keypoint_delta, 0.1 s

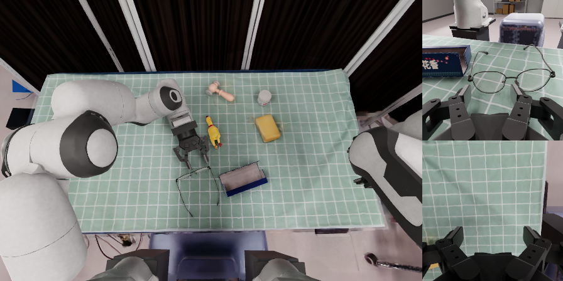R 428 656 178, 0 100 0, -1 0 -100, 85. L -48 848 241, 36 41 -84, -92 4 -38, 56. Camera 880, 0 93 37, 100 0 0

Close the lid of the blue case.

R500500500500500496500500505 L493473517500499500500499500
